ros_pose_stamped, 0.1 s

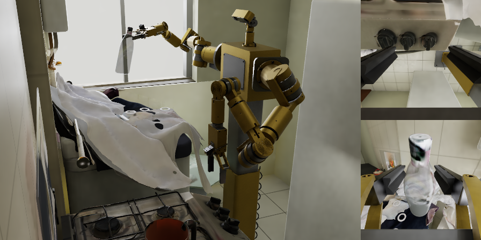R 483 -433 578, 77 63 -7, 64 -77 3, 56. L 349 489 122, -1 1 -100, 2 -100 -1, 91. Camera 936 1678 854, -32 -88 -34, -94 34 0
right_pose: {position: {x: 0.4827, y: -0.4327, z: 0.5776}, orientation: {x: -0.686, y: -0.257, z: -0.643, w: 0.222}}
right_gripper: {position: 0.0557}
left_pose: {position: {x: 0.3491, y: 0.4889, z: 0.1218}, orientation: {x: -1.000, y: -0.011, z: 0.005, w: 0.005}}
left_gripper: {position: 0.0910}

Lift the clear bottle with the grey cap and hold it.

right_pose: {position: {x: 0.4758, y: -0.3521, z: 0.5617}, orientation: {x: -0.685, y: -0.336, z: -0.595, w: 0.251}}
right_gripper: {position: 0.0095}
left_pose: {position: {x: 0.3492, y: 0.4888, z: 0.1219}, orientation: {x: -1.000, y: -0.011, z: 0.006, w: 0.005}}
